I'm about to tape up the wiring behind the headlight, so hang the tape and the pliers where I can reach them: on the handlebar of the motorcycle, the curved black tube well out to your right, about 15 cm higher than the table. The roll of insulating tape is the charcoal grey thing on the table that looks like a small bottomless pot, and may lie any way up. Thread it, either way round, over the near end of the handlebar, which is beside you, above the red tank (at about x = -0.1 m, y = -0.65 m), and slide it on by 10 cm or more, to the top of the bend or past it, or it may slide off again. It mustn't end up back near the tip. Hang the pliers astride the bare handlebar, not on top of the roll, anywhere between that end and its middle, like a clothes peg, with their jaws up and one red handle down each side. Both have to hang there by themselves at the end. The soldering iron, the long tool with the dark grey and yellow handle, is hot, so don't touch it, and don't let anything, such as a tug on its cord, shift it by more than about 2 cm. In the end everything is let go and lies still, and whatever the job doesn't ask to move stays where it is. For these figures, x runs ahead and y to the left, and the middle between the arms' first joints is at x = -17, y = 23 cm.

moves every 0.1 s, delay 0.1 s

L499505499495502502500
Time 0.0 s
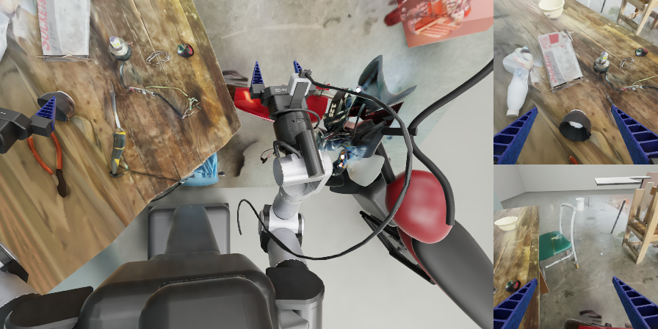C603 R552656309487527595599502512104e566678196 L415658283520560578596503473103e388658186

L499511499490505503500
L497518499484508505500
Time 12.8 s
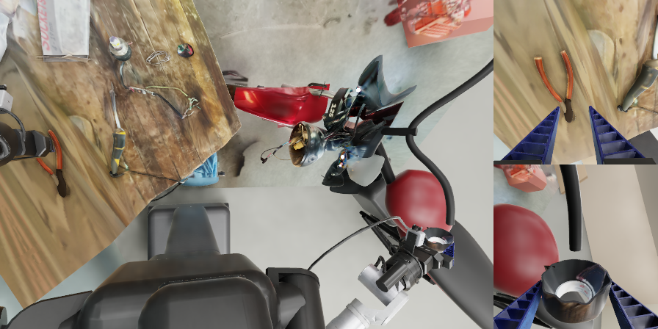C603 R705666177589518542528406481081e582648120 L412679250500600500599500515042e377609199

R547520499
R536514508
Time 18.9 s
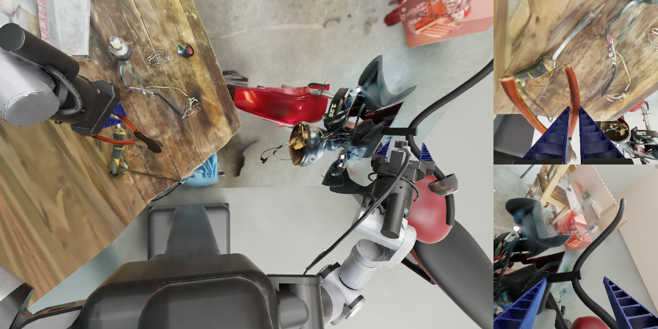C603 R643647263547534582572432486076e602657154 L464671273527596500546487588014e400617228

R451487540511487522490 L560485527501482487490
R448487537510487523493e501507533 L559485527502483486490
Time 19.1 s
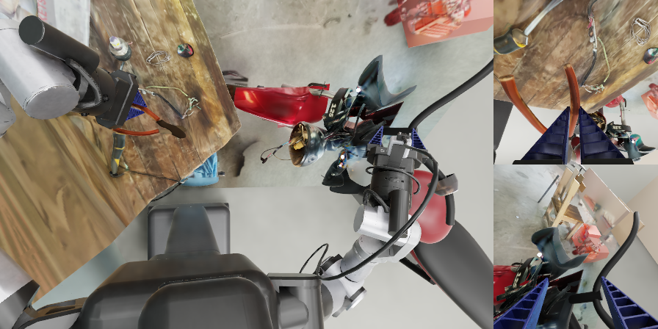C603 R635645270537534587581443488071e603658158 L474669278534594504535484592014e404617231

R446489533508486526490e499508533 L559485527503484486490
R443489531507485528493 L560484527503485485490
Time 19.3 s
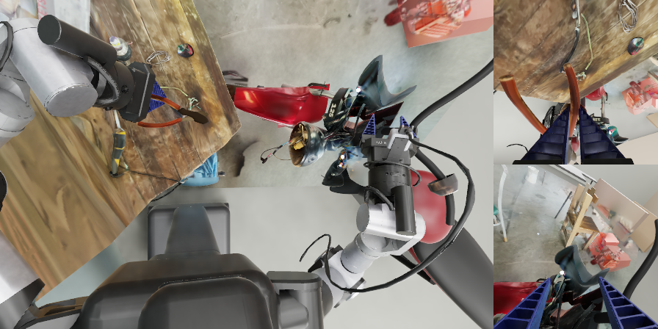C603 R620642279517533593593465496064e603659166 L489666285544589512517479596014e410619234

R444490524505486528491 L560484527504486485490
R442493519503485528494 L560484527505487485490
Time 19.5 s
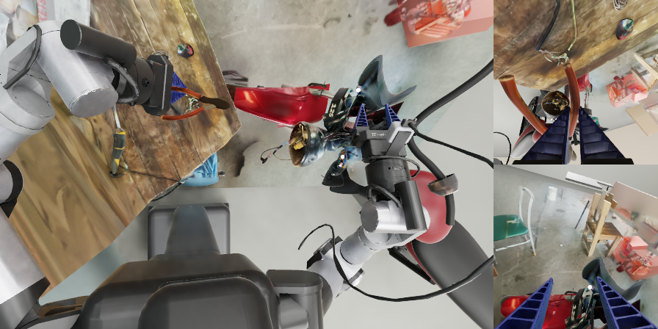C603 R608640284500531595599485505058e603660172 L501663291551583520504475597014e415621236

R443495513500484528493 L561484525507489484490e529518507
R444496509498484529495 L560485526508490484490e531521506
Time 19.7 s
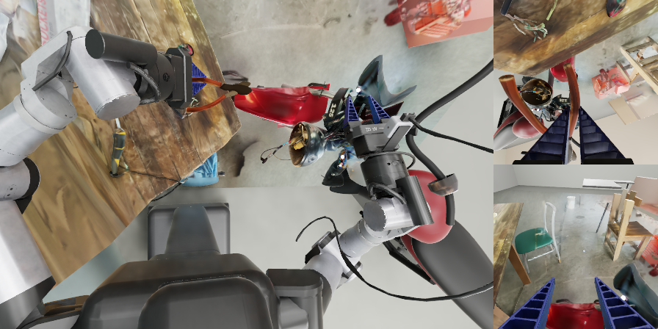C603 R599639286487529595599500514055e602661175 L511661296556578526495471596014e420623237

R446496507498484528494 L554486522506492485490
R444497506498484528500 L548486521506492486490
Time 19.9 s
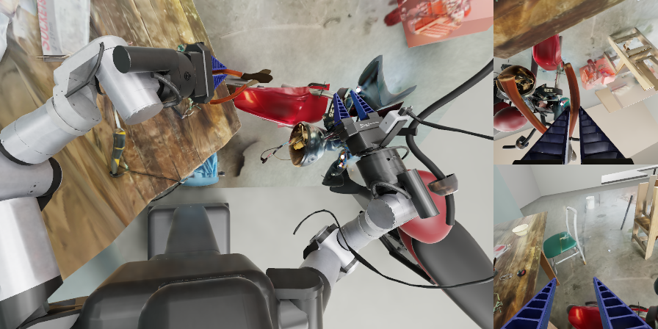C603 R584638288465525591592526528050e600663180 L526658302564568536483467593014e427628239

R450497505497485526495 L535489516505494490490
R455497504498487523500 L526493509503497493490
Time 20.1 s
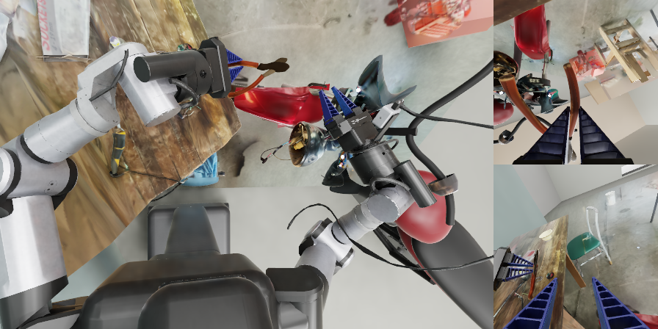C603 R575637289454520587585540535048e597665183 L532656305566563541477465591014e431629239

R468498503498491517500 L513495506502498496490
R476499503499493512500 L505496502
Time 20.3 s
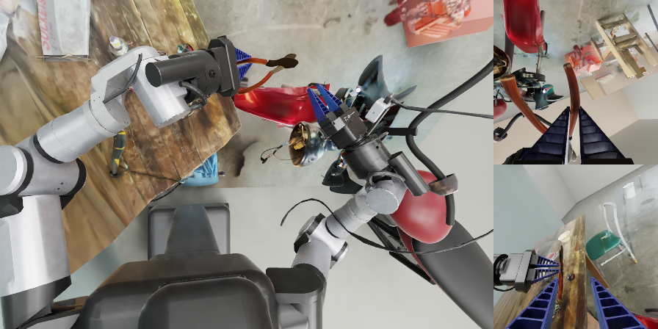C603 R565637289443513581572555542046e594667186 L536655307568559544473465590014e434630239

R488499502500496506500 L501497501
R496500501 L501497500
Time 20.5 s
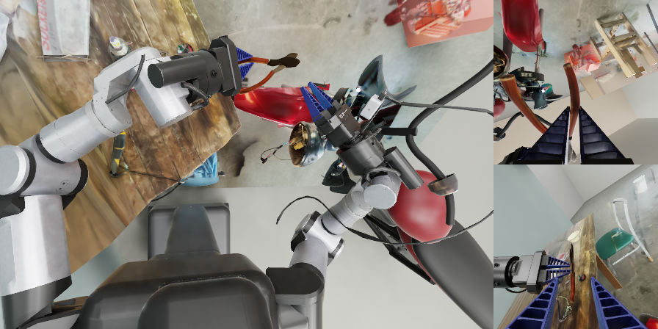C603 R563637290440510579568559544046e592668187 L536655307568559544473465590014e434630239

L501497500
L501497500
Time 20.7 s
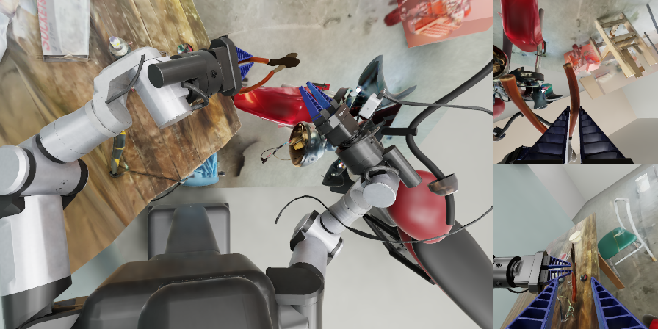C603 R563637290440509579568559544046e592668188 L536655307568559544473465589014e434630239

L501497500
L501497500
L501498500
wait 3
R492501509
R483501518499500499500
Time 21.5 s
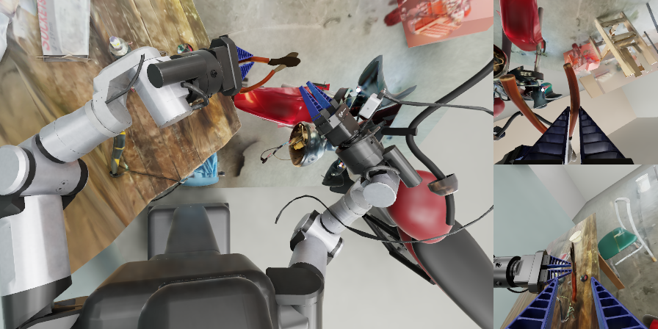C603 R562637291440510579568559544046e591668189 L537655307568558544473465589014e434630239

R477501524
R476502527
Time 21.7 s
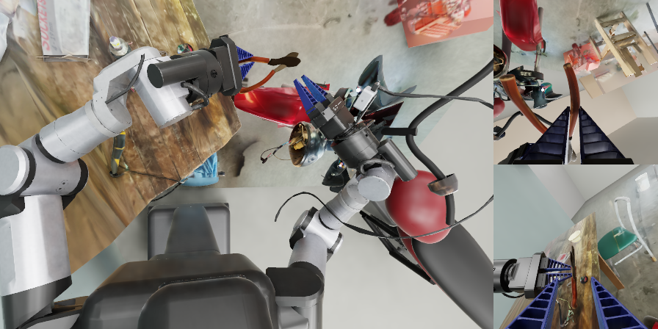C603 R557637296440511579569558544046e590668193 L537655307568558544473465589014e434630239

R479503524
R483502520
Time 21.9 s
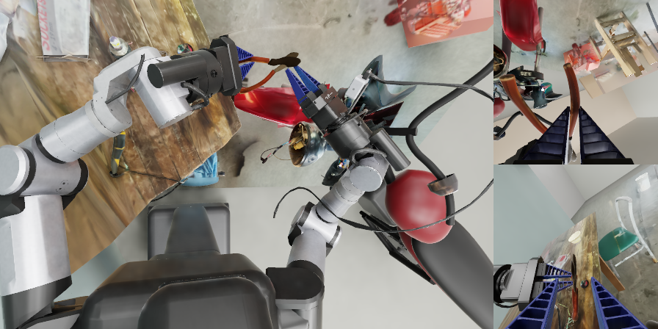C603 R554638300440511579568558544046e589667196 L537655307568558544473465589014e434630239

R491501511500499501460
R497500504500499501460
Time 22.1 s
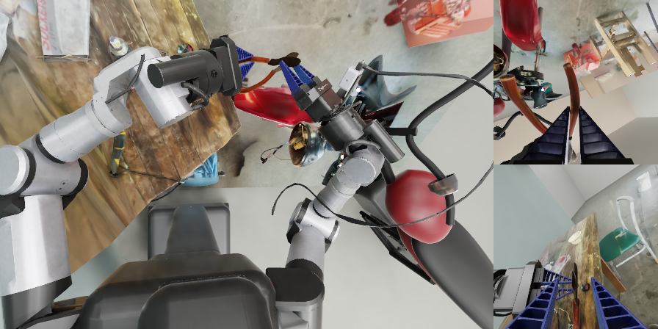C603 R550638304439511579568559544032e587667198 L537654307568558544473465589014e434630239

R500500501500500500468
R500500500500500500488
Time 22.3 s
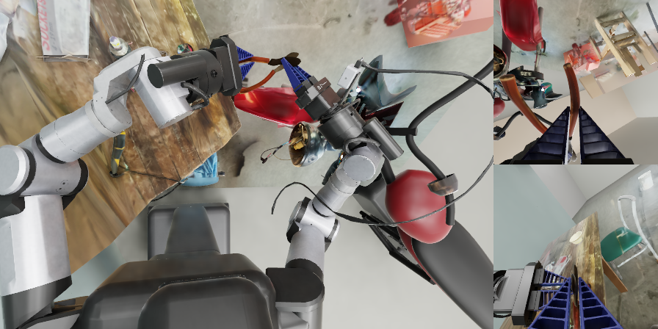C603 R550638304439511579568559544007e587667199 L537654307568558544473465589014e434630239

R500500500500500500493
R500500500500500500493
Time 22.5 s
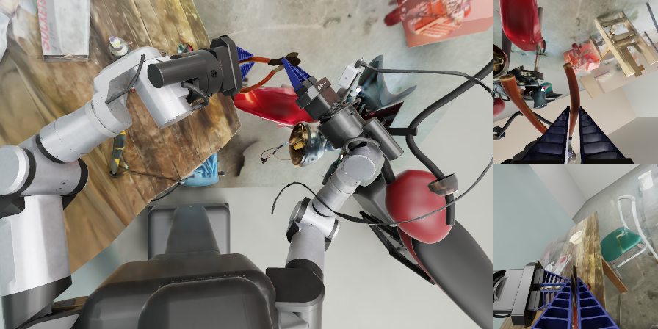C603 R550638304439511579568559544007e587667199 L537654307568558544473465589014e434630239

R500500500500500500493
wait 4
L500500500500500500514
L500500500500500500513
L500500500500500500510
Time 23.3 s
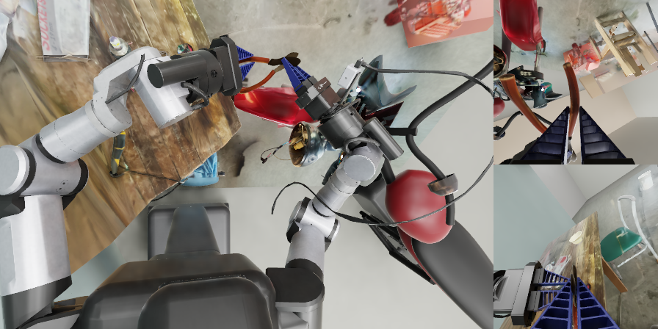C603 R550638304439511578568559544007e587667199 L537654307569558544472464589025e434630239

L499503499
L499503499
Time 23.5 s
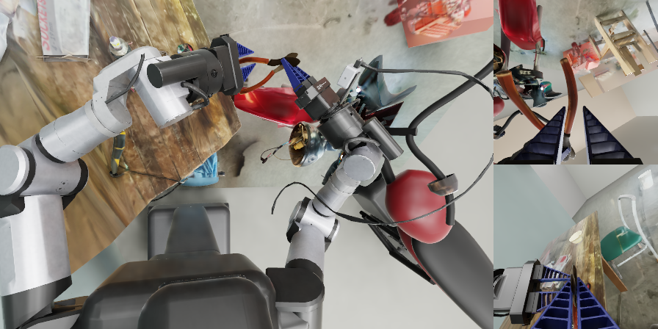C603 R550638304439511579568559544007e587667199 L537653307569558544473464589026e434630239

L498503500
R508506505 L490496495
R516512510 L482488490
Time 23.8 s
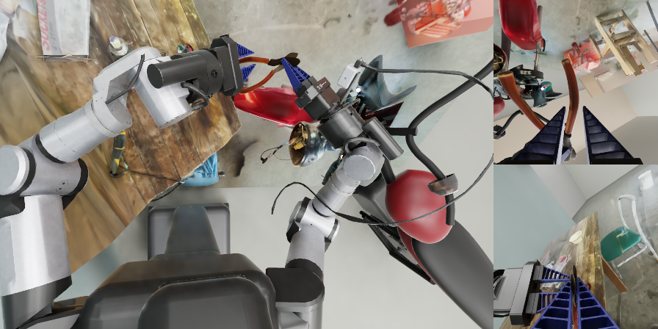C603 R551639305439511578568558545007e587667199 L536654306568558544473465589026e432630239

R533508507499507498493 L476479485
R547500502499513496493 L473475482
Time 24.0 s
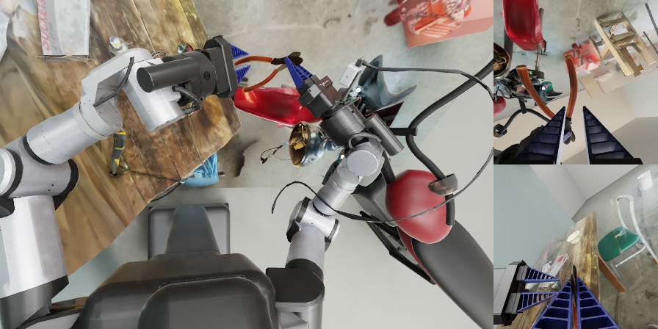C603 R555641306441511580569558543007e588666199 L532651304568558544472465589026e429629239

R556488492499518493493 L477478484
R558480486498522492493 L482483487
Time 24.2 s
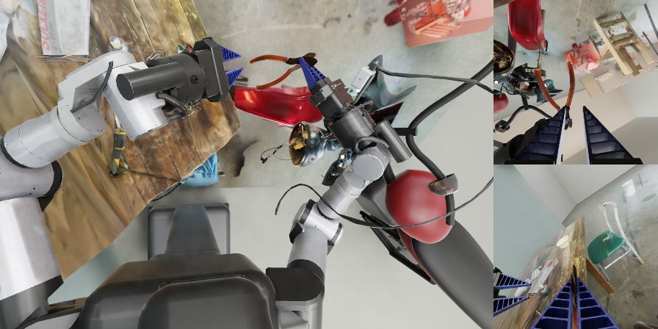C603 R569641306454516587577556531007e592665195 L525645300568558544472464589026e422627237

R558474482499523490493 L491492493
R557476482498522490493 L497497498
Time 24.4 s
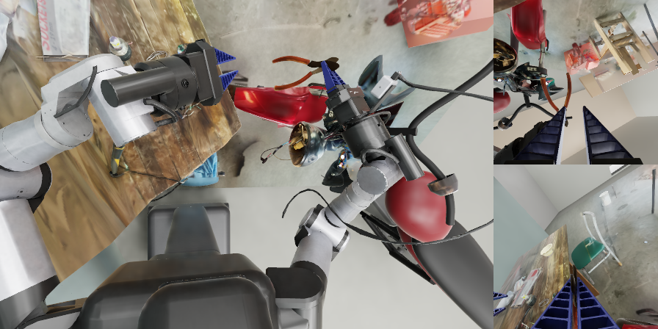C603 R579637304467519592583552519007e595664192 L523643299568558544473464589026e420627237

R557476480498522490493
R557477478498522490493
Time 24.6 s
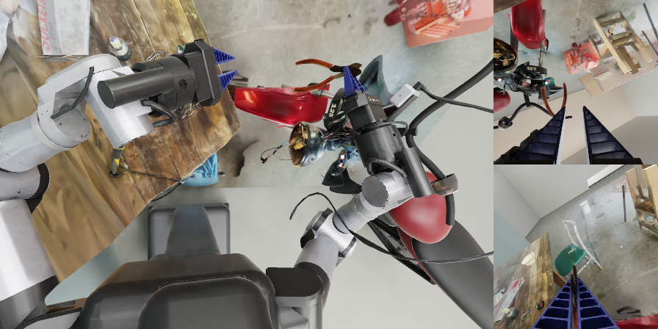C603 R594631299488523597589545500007e600660189 L523643298568558544473464589026e419626237

R555479473498521491493
R555481469498521491493
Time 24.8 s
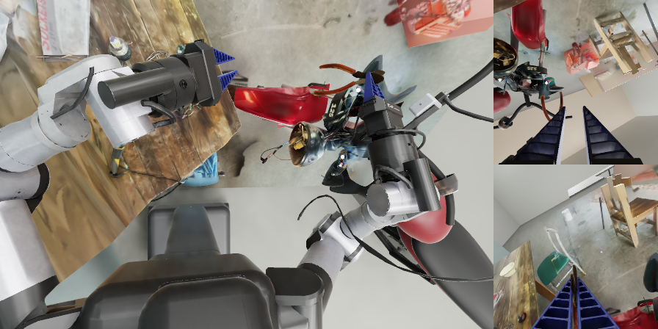C603 R606627294505525597591539485007e603657187 L523643298568558544473464589026e419626237

R552483464498520492493
R549485461497519492493
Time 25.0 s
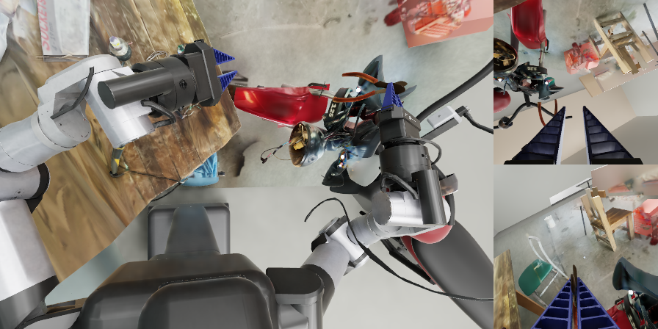C603 R617623286521526594590533471007e606654185 L523643298568558544473464589026e419626237

R548486457497519492493
R546488454498518493493e507494483
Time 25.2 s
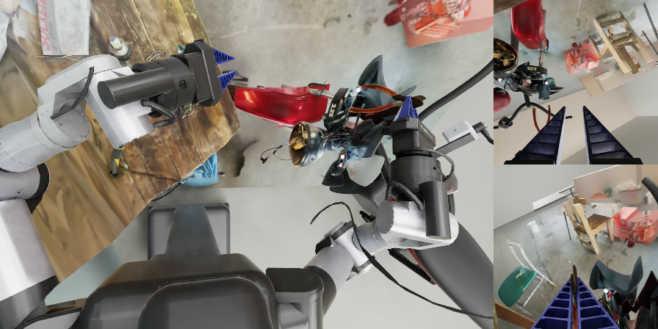C603 R628621278535526590587527458007e608653181 L523643298568558544473464589026e419626237

R544490450498517494493
R542491449497517494493
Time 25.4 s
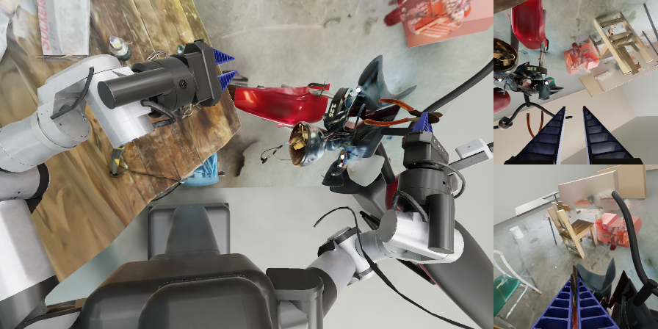C603 R635619270544526586583524450007e609652178 L523643298568558544473464589026e419626237

R540492447497516494493
R538493445497515494493e503495467
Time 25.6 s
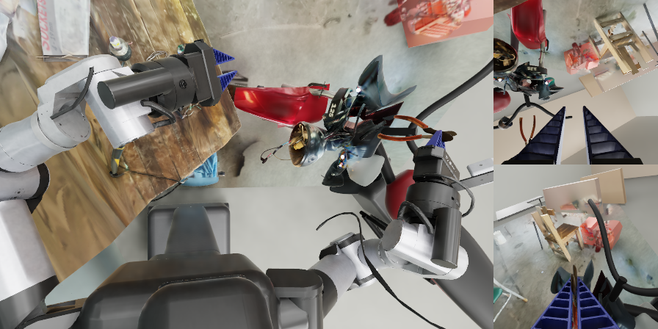C603 R643618260555526579577520440007e609651174 L523643298568558544473464589026e419626237

R537495443497515494493e500496464
R535495444497514494493
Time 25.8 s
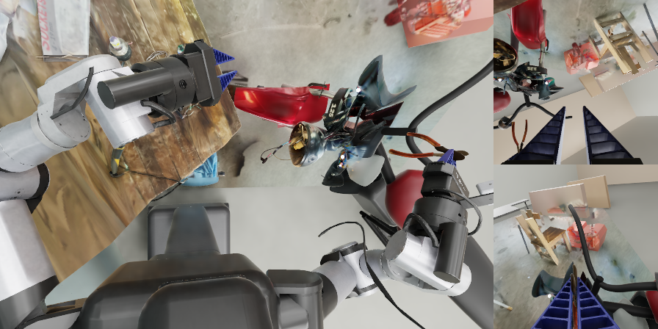C603 R651617249564525572571515432007e610651168 L523643298568558544473464589026e419626237

R535496443497514495493
R535496443497514496493
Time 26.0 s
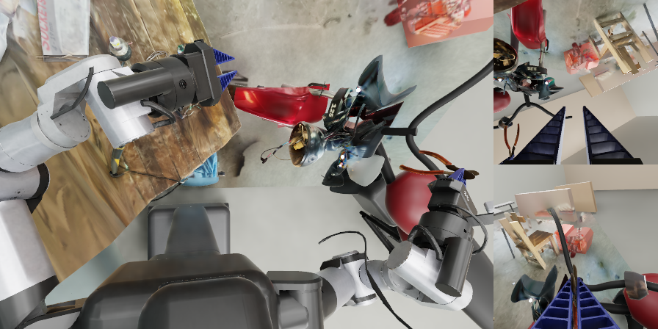C603 R659616237572524565565511425007e609651162 L523643298568558544473464589026e419626237

R535496443497514496493e493497467
R536497444497514495493e491497466
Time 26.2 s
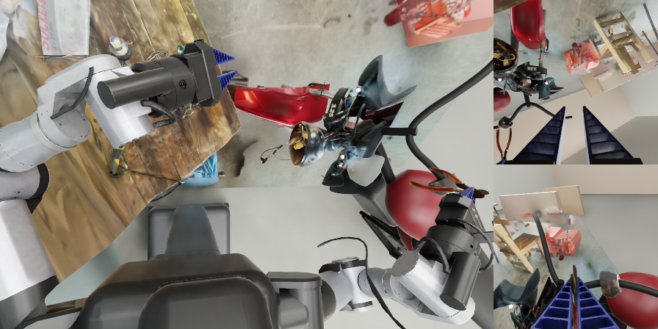C603 R668615223580523556556507417007e607651155 L523643298568558544473464589026e419626237

R539498451497513495493
R541499457497511497493
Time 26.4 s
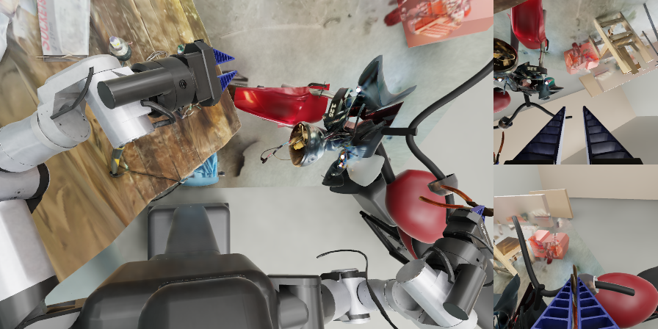C603 R676614212586520547548503412007e606651150 L523643298568558544473464589026e419626237

R544501476498507498493
R547503491499505499493
